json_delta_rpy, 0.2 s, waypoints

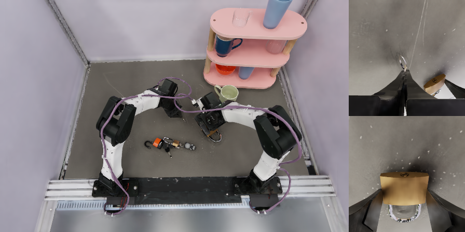R 272 -128 26, 25 19 -95, 56 -82 -2, 66. L 353 16 33, 25 -36 -90, 40 -81 43, 1. Camera -171 15 975, 48 3 -88, -1 -100 -4

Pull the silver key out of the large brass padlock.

{"right": {"position": {"x": 9.6, "y": -0.8, "z": 1.2}, "rotation": {"roll": -0.4, "pitch": -2.5, "yaw": -0.7}, "grip": 0.28}, "left": {"position": {"x": -2.9, "y": 3.1, "z": -3.7}, "rotation": {"roll": 0.7, "pitch": 0.5, "yaw": 0.4}, "grip": 0.00}}
